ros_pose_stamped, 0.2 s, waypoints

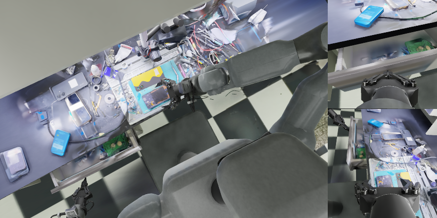R 361 20 160, 22 56 -80, 98 -14 17, 89. L 188 525 -59, 63 -18 -76, -26 -97 1, 0. Camera 186 84 1144, 12 -6 -99, -44 -90 0
right_pose: {position: {x: 0.3614, y: 0.0200, z: 0.1602}, orientation: {x: -0.698, y: -0.642, z: -0.286, w: 0.140}}
right_gripper: {position: 0.0887}
left_pose: {position: {x: 0.1881, y: 0.5249, z: -0.0591}, orientation: {x: 0.929, y: -0.121, z: 0.345, w: 0.049}}
left_gripper: {position: 0.0000}

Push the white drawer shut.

right_pose: {position: {x: 0.3619, y: 0.0201, z: 0.1605}, orientation: {x: -0.697, y: -0.643, z: -0.286, w: 0.139}}
right_gripper: {position: 0.0894}
left_pose: {position: {x: 0.2502, y: 0.5254, z: -0.0548}, orientation: {x: 0.926, y: -0.150, z: 0.342, w: 0.053}}
